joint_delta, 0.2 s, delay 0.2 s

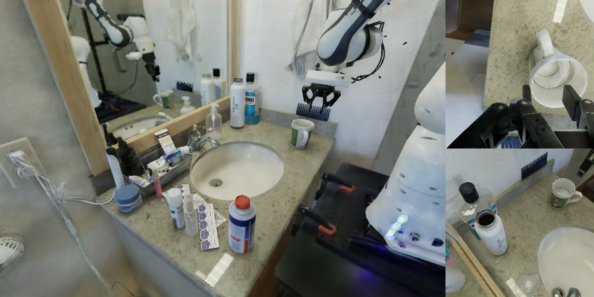R joints -15 -10 -26 -153 -14 153 44, 340 -290 185, 9 -12 -99, 96 26 6, 40. Camera 93 582 499, 56 -66 -51, -77 -64 -1

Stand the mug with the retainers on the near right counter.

R504487496495493493508501
